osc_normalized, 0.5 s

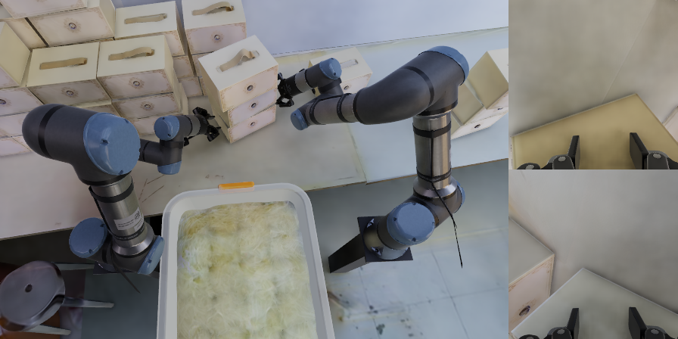R 598 -99 66, 21 68 -71, -72 -38 -58, 49. L 479 131 63, 54 -39 -75, 82 44 36, 48. Camera -209 -22 1076, 42 0 -91, -4 -100 -2

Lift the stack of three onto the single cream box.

[-0.010, 0.017, -0.004, 0.000, 0.000, 0.000, -0.10, 0.013, -0.020, -0.001, 0.000, 0.000, 0.000, -0.10]
